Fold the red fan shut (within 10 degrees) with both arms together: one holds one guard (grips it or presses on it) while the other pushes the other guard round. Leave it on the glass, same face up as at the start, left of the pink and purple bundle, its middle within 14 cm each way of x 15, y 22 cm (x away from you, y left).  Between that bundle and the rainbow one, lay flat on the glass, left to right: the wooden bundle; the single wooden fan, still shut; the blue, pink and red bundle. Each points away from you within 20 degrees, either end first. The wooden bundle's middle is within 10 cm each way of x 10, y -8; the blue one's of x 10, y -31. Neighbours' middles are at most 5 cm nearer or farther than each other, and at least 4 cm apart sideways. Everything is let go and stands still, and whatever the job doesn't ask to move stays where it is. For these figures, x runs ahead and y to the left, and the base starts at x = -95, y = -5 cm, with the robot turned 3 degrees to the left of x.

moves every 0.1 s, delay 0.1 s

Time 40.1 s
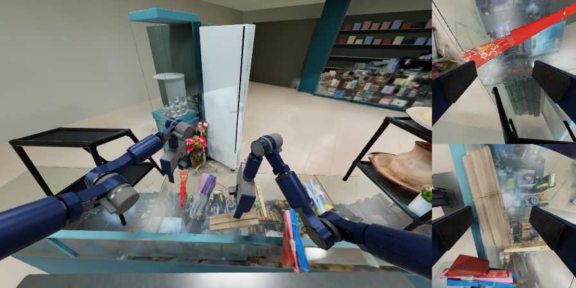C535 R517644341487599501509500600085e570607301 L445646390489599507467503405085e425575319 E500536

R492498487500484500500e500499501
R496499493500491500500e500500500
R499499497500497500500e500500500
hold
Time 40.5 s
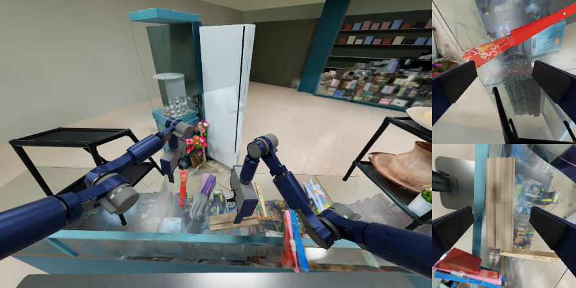C535 R514643337487599498489501599085e569606301 L445646390489599507467503405085e425575319 E500536

hold
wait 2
R506513498500502500500
R512525496500503500500
R508528497
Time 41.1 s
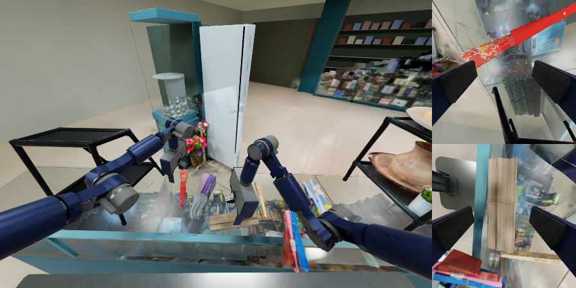C535 R514644336486599498489500599085e570607300 L445646390489599507467503405085e425575319 E500536

R502528499
R500525499
R501522500
R501514500
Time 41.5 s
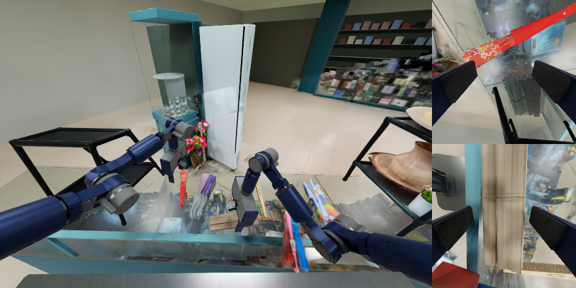C535 R516657335487599498491501600085e574613296 L445646390489599507467503405085e425575319 E500536

R500507500
R500503500500500500462
R500500500500500500462
R500500500500500500483
